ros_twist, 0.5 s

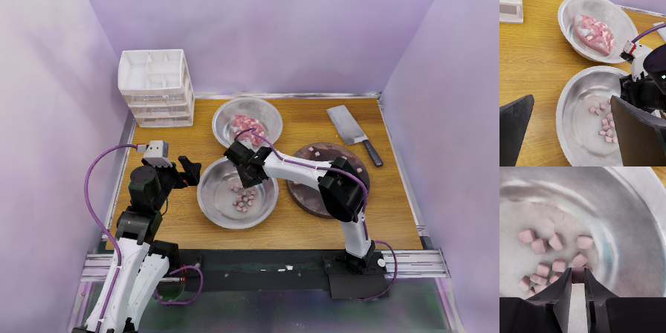R 283 41 57, 40 14 -91, 37 -93 1, 13. L 251 236 247, 94 -25 -25, -17 -94 30, 86. Camera -169 45 965, 50 -1 -87, -1 -100 0

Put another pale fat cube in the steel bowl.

right_twist: {linear: {x: -0.001, y: 0.002, z: -0.010}, angular: {x: 0.01, y: -0.01, z: 0.01}}
right_gripper: {position: 0.000}
left_twist: {linear: {x: 0.000, y: 0.000, z: 0.000}, angular: {x: 0.00, y: 0.00, z: 0.00}}
left_gripper: {position: 0.086}
